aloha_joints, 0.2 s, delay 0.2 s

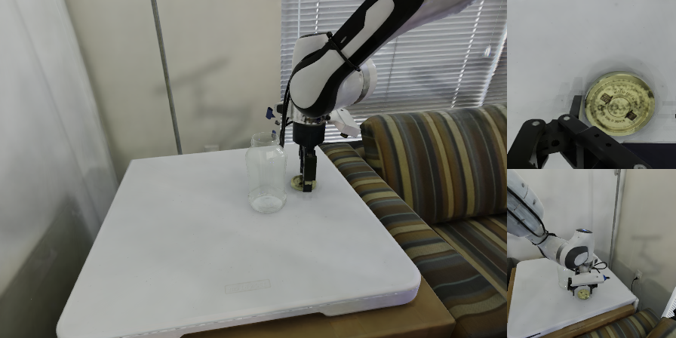R joints -7 63 3 -76 -2 139 -49, 722 -59 13, 0 0 -100, -70 71 0, 88. Camera 305 473 422, 66 -57 -48, -67 -74 -4
[-0.127, 1.097, 0.060, -1.322, -0.043, 2.424, -0.850, 0.99]

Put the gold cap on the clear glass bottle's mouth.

[-0.123, 1.119, 0.057, -1.293, -0.046, 2.425, -0.849, 1.00]
